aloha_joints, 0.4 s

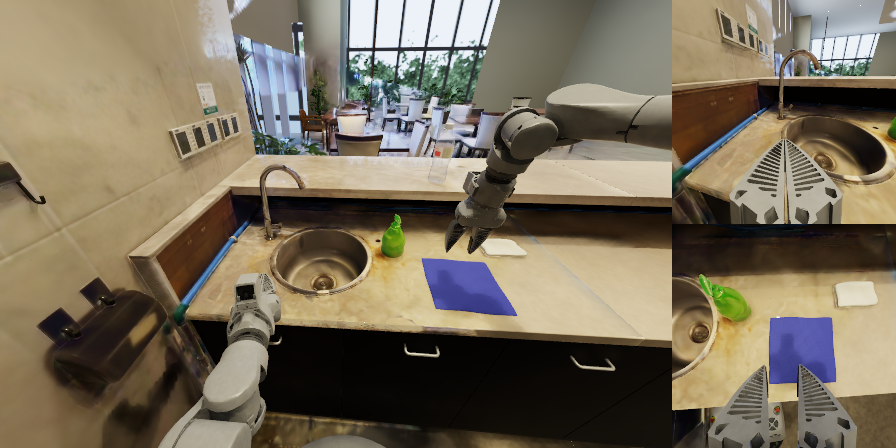R joints 62 -61 -114 -85 162 -58 -63, 569 -331 177, 21 -2 -98, -11 -99 0, 53. L joints 88 -4 13 -146 7 35 18, 502 222 126, 94 18 -29, 19 -98 0, 0. Base. Camera 50 23 591, 84 0 -54, 0 -100 0
[1.539, -0.069, 0.229, -2.546, 0.115, 0.603, 0.307, 0.00, 1.087, -1.062, -1.987, -1.490, 2.829, -1.010, -1.105, 0.44, 0.000, 0.000, 0.000]

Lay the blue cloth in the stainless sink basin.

[1.539, -0.069, 0.228, -2.546, 0.114, 0.603, 0.307, 0.00, 1.087, -1.062, -1.986, -1.490, 2.828, -1.010, -1.105, 0.45, 0.018, 0.006, 0.000]
